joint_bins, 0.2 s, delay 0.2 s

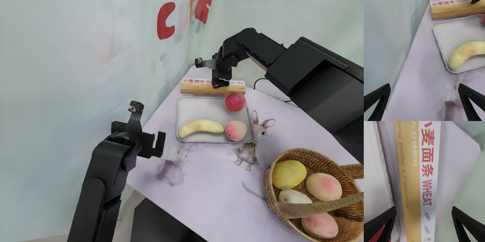R joints -59 11 56 -39 -8 56 42, 713 -117 80, 26 10 -96, 96 -7 26, 80. L joints -14 -4 -10 124 2 -4 -65, 432 132 139, 68 -18 -71, -25 -97 0, 99. Torso joints 46. Base. Camera 218 24 580, 50 0 -87, 0 -100 0

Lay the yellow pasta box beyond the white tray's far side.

133 135 118 104 108 130 157 205 128 128 128 128 128 128 128 252 128 128 128 128
